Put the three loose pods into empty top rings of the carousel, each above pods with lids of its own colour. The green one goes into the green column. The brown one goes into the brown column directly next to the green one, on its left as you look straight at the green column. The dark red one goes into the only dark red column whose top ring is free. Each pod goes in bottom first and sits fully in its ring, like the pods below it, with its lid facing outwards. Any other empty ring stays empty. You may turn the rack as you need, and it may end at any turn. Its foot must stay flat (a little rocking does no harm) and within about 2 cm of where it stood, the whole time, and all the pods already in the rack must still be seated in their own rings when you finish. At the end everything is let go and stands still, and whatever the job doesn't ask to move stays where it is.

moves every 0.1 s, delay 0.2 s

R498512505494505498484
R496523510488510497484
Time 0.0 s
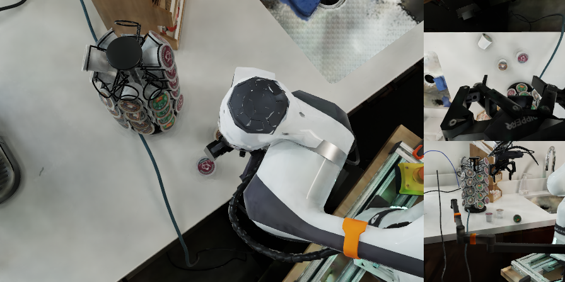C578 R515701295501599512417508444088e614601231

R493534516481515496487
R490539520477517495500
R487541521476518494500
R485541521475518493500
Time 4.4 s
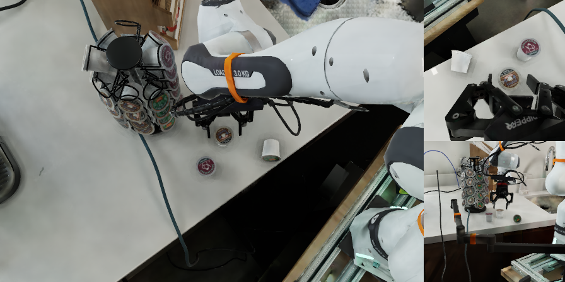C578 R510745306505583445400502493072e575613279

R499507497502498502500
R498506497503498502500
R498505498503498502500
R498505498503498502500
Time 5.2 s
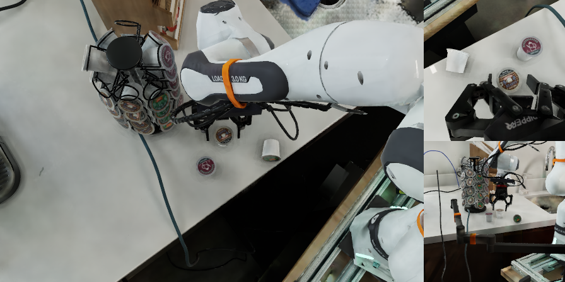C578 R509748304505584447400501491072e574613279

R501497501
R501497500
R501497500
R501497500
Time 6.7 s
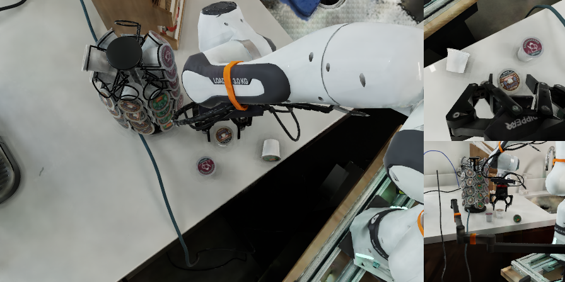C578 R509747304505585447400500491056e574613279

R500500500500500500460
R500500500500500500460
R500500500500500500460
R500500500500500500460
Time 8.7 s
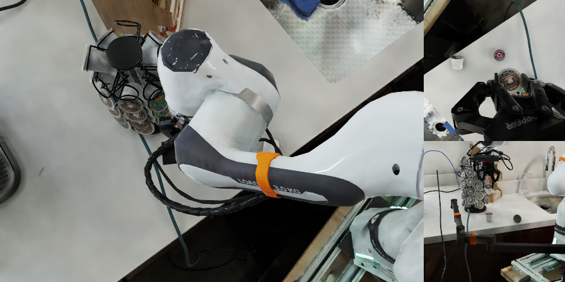C578 R491704294502600500400502495050e593600249

R447440494528505501490
R444440496527505500490
R442442500527505500490
R438445503527505500490
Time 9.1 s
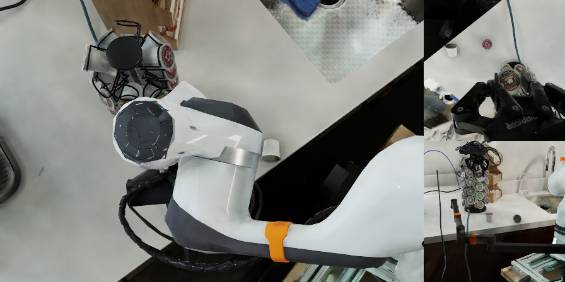C578 R478686290500596528400501497050e593600246

R449464508522505500490
R460481512516505500490
R471494515512505500490
R478498516511504500490
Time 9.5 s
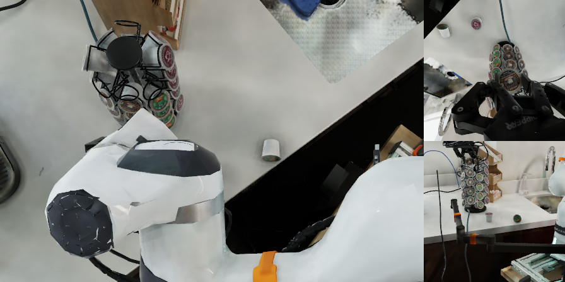C578 R468674290500588547400501499050e588601247

R481498514511504501490
R483497510510503501490
R486496506508503501490
R487496503505502501490
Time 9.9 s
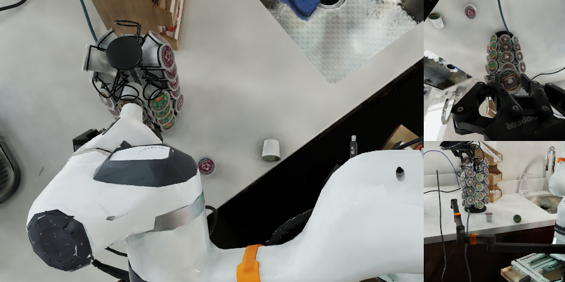C578 R465674294501584555400501501050e584602249

R488496502504502501490
R489497502503502501490
R489497503503502500490
R490498502503502500490
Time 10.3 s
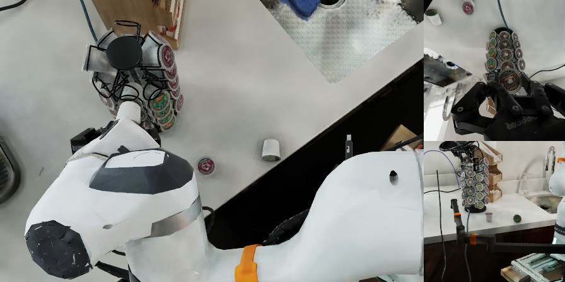C578 R465674295501582557400500502050e582603250

R490499501
R492501501
R495501501
R498500501
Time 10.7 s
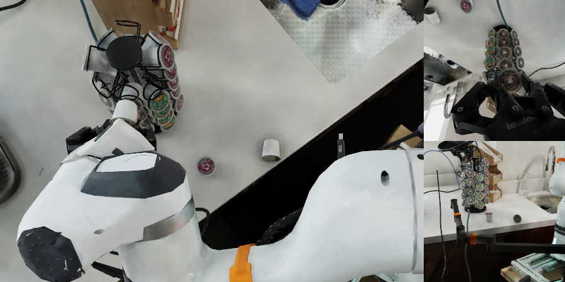C578 R462674295502581559400500503050e580603251

hold
R502498500
R502499499
R503499499
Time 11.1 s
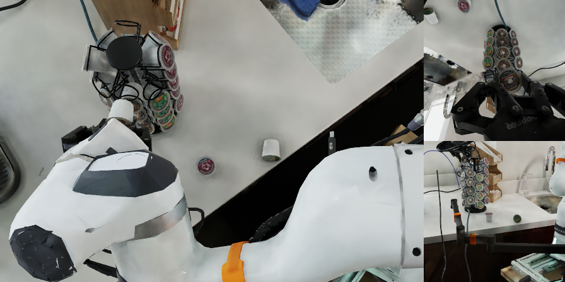C578 R461674295502581559400500504050e579604251

R503499499
R503499500
R503499500
R503499500
R503499500
R503499500
R503500500
R503500500
R502501500
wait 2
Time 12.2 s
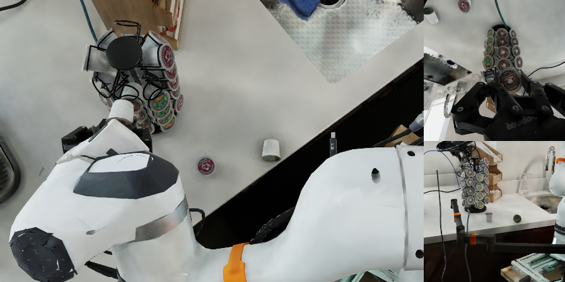C578 R462673295502581559400500503050e580604251

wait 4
R499501504
R499502507
R498503510
R498504511
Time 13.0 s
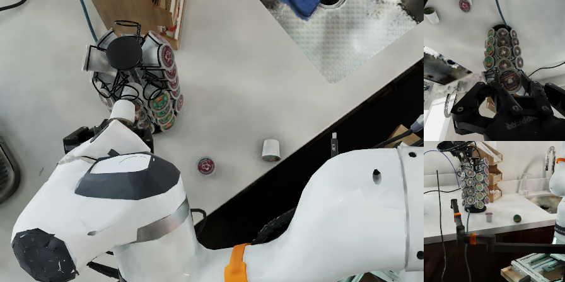C578 R462674295503581559400501504050e580604251

R497505512
R495505512
R494505510
R494504507
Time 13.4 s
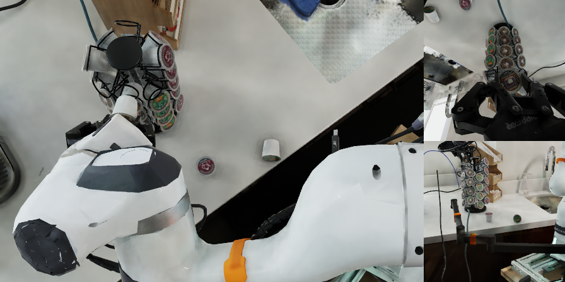C578 R463674298504581559400501505050e580604251

R494503505500497501490
R493503504500497501490
R494502504500497501490
R495502504
